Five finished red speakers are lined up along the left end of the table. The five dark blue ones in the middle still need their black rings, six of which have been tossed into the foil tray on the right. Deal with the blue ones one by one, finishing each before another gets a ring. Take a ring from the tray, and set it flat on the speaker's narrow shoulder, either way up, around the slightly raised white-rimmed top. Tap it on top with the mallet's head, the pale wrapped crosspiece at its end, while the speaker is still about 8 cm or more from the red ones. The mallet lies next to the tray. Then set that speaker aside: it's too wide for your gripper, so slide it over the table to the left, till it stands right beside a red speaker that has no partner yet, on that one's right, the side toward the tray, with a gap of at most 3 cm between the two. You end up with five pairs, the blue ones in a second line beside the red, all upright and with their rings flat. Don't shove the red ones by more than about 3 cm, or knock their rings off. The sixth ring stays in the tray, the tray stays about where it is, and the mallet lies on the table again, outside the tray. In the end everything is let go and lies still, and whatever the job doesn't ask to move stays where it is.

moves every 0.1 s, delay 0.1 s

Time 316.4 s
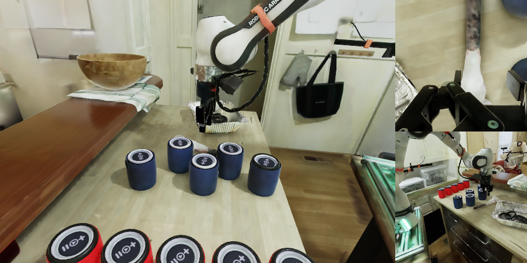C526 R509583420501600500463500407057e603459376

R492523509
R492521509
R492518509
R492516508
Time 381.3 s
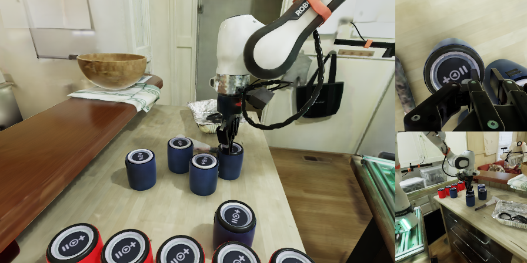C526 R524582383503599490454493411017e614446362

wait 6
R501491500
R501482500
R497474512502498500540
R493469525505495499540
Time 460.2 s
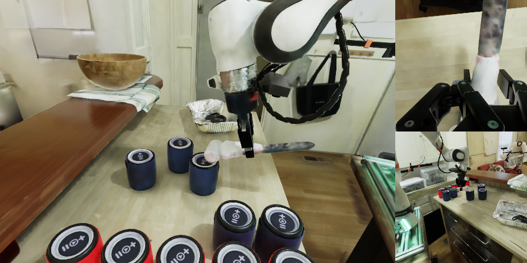C526 R536573368528596495478502403037e618443356

R498487494
R498487494
R498488495
R500491496
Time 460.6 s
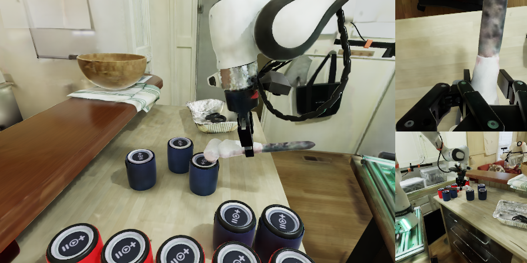C526 R535571367527596494477501403037e619443356

R501495498
R503499500
R502501501
R502502502
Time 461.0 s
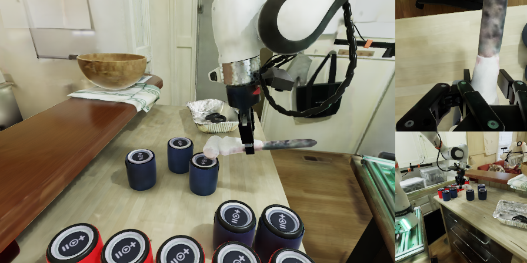C526 R535569366526596494477500403037e620442355

R501501502
hold
hold
hold
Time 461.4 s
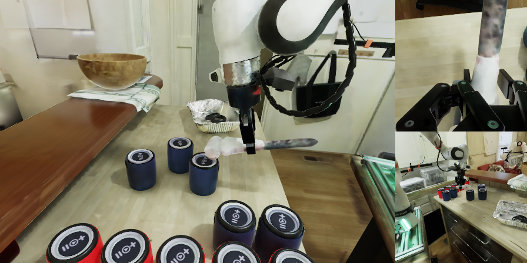C526 R536569366526596494477500403037e620442355

R498501499
R497501499
R497501499
R497501500
R498501500
R498501500
R498500500
R498500500
R498500500
hold
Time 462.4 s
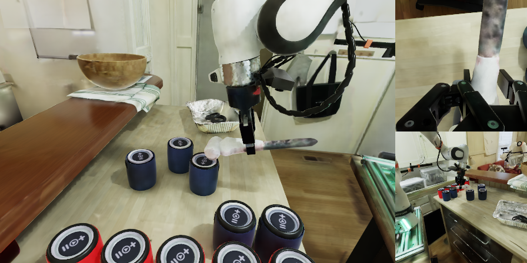C526 R536569366526596494478500403037e620442355

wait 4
R500503500
R500506500
R500508500
R500510500
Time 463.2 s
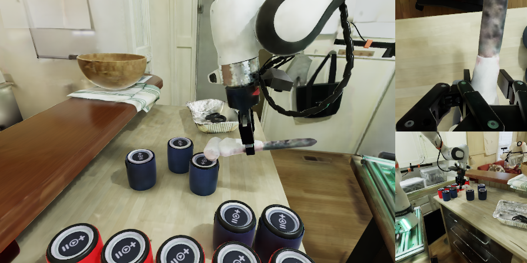C526 R536570366527596493477499403037e619443356

R499511501
R498510501
R497511502
R496512502
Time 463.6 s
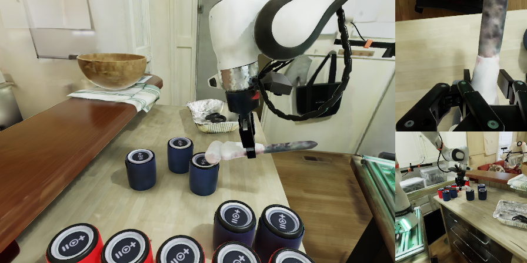C526 R537572366528596492477499403037e618443356

R496512502
R497513503
R497513503
R498512503
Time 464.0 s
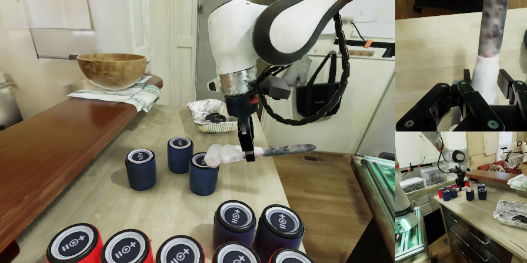C526 R536574365529595492477498403037e617444357

R500500500500500500490
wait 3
R500483500
R500465500
R500467500
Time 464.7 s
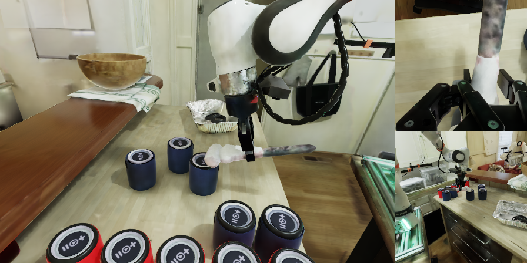C526 R536573365529595491477498403037e617444356

R501473500
R504484500
R505492500
R505496500
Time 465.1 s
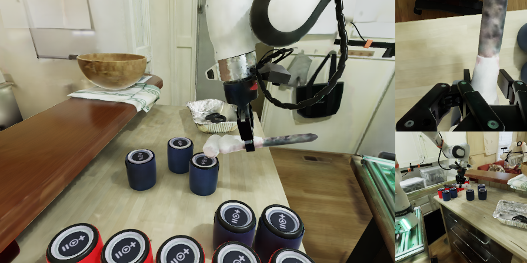C526 R535566365529595491477498403037e619443355

R505497500
R505498500
R505498500
R504499500
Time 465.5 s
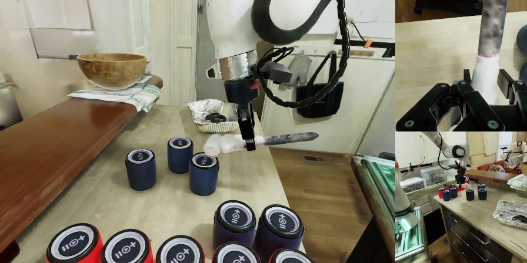C526 R536566365529595492477498403037e620442355

R502500501
hold
hold
R498501501
